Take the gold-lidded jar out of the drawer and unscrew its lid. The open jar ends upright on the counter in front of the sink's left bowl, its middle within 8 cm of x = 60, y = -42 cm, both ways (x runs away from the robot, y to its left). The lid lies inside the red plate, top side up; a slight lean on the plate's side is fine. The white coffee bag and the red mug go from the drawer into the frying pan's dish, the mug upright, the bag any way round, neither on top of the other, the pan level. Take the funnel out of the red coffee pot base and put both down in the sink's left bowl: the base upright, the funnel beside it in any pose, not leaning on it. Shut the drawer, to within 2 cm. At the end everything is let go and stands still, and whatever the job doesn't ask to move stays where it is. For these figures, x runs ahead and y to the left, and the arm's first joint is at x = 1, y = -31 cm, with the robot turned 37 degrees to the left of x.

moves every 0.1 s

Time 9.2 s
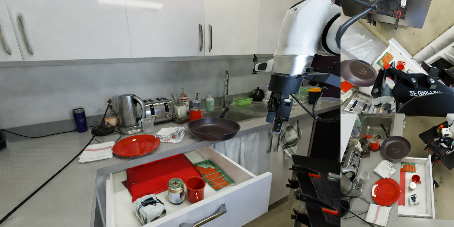C514 R578544365489599507463503407089e701454340

R496500518500502501460
R492501536500504501460
R488501561501506502460
R484502578501506502460
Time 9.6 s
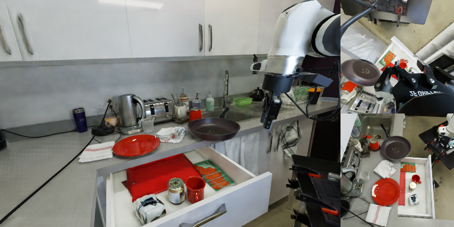C514 R576544375487599508458502409060e698453340

R482503587502506502460
R481504589502506501460
R480505588502506501469
R480505588501506501479
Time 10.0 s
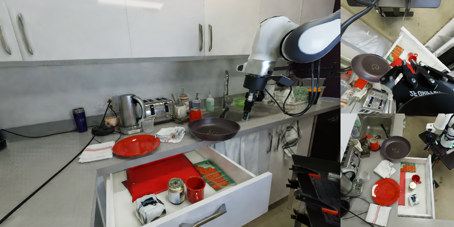C514 R571544400484598510450501413018e686448344

R479504588501506501489
R479504589502506501500
R479504589502506500500
R479505589502506500500
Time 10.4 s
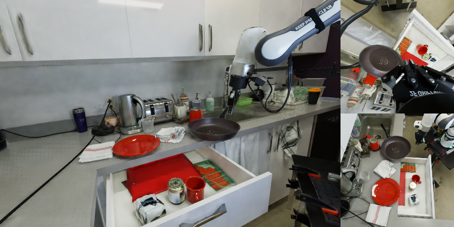C514 R565544425483598512443500418012e672445354

R479505590502506500500
R479506591503506501500
R479506591503506501500
R479506591503506501500
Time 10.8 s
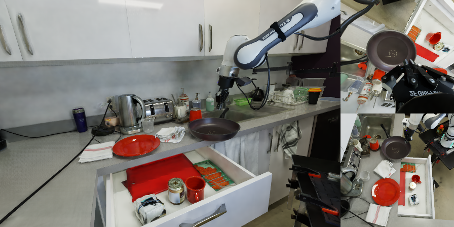C514 R560545451482597516436500423012e658445366

R479506590502506501500
R478505590502506501500
R477506590502506501500
R476506589501506502500
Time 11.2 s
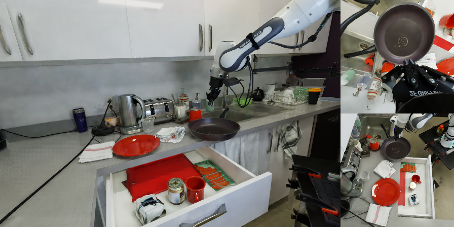C514 R556545474482596520431502428012e647449377

R476506588500506502500
R477506588500506501500
R478506588500506501500
R478506588500506501500
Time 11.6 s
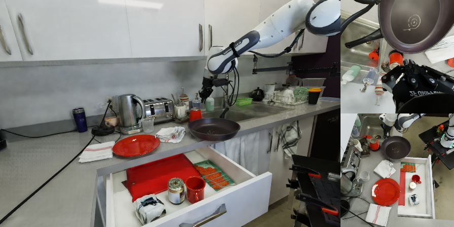C514 R549545502481595525424502435012e634461393

R477507587499506501500
R477507586499506501500
R479507574499505501500
R481507563500505501500
